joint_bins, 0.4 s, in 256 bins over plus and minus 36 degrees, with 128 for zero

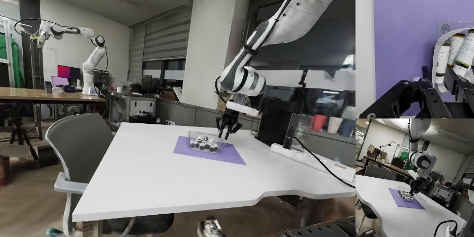R joints -15 34 9 -113 8 146 3, 610 -53 80, 2 15 -99, 32 93 15, 30. Camera -13 387 287, 94 -28 -20, -26 -96 12

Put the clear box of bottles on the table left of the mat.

129 134 128 130 128 132 128 87
